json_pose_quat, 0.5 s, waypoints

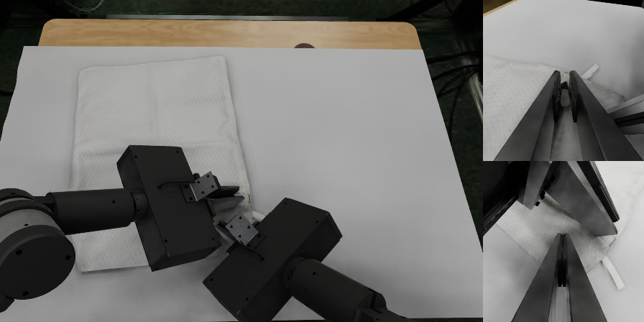R 483 66 29, 50 50 -71, 71 -71 0, 0. L 536 57 32, 31 -72 -62, -92 -39 0, 9. Camera 335 61 571, 44 -3 -90, -2 -100 3
{"right": {"position": [0.483, 0.066, 0.029], "rotation": [0.145, -0.855, -0.354, -0.351], "gripper": 0.000}, "left": {"position": [0.536, 0.057, 0.032], "rotation": [0.240, 0.751, -0.497, 0.362], "gripper": 0.009}}

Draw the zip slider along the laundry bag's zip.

{"right": {"position": [0.483, 0.062, 0.021], "rotation": [0.144, -0.859, -0.349, -0.346]}, "left": {"position": [0.537, 0.057, 0.032], "rotation": [0.242, 0.753, -0.495, 0.361], "gripper": 0.000}}
